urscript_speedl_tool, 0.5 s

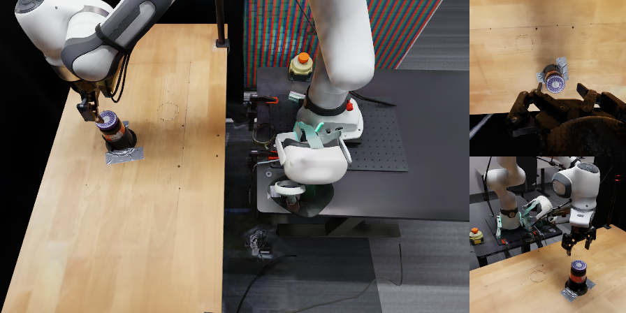R -380 714 514, 3 100 -2, -6 -2 -100, 88. Camera 904, -1 89 45, 100 1 0

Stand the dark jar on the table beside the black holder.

speedl(in_tool([-0.018, 0.003, 0.009, 0.00, -0.02, 0.01]), a=5)
rq_move(0)
